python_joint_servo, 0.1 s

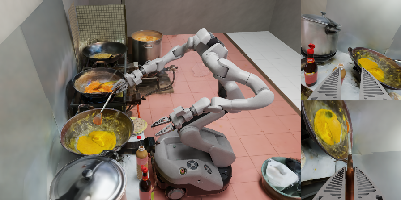R joints -38 -59 -38 -132 -32 -33 22, 625 -97 343, 86 38 -35, 37 2 93, 24. L joints 128 33 -28 -156 -59 0 31, 378 370 336, 91 16 -37, 27 -93 26, 57. Camera 534 1568 1382, -9 -82 -56, -99 11 0
right.servo_j([-0.656, -1.027, -0.659, -2.308, -0.560, -0.584, 0.386])
right.gripper.move(0.024)
left.servo_j([2.236, 0.572, -0.485, -2.714, -1.033, 0.008, 0.534])
left.gripper.move(0.057)

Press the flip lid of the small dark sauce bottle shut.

right.servo_j([-0.622, -1.015, -0.687, -2.294, -0.583, -0.592, 0.426])
right.gripper.move(0.000)
left.servo_j([2.208, 0.561, -0.470, -2.657, -0.964, -0.031, 0.526])
left.gripper.move(0.058)
